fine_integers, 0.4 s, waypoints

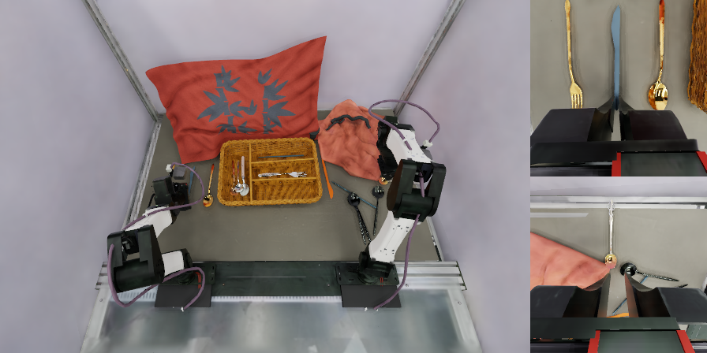R 342 -428 91, -5 -53 -85, -100 2 4, 28. L 277 347 24, 68 0 -73, 0 -100 -1, 7. Camera -165 -2 963, 50 4 -86, 0 -100 -4
34177,-42793,9139,18838,-18920,4958,2783,27677,34653,2415,-29160,95,-11513,749

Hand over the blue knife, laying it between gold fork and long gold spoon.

35627,-46393,8241,17894,-19002,5763,2768,27877,34669,2127,-29166,-42,-11592,0
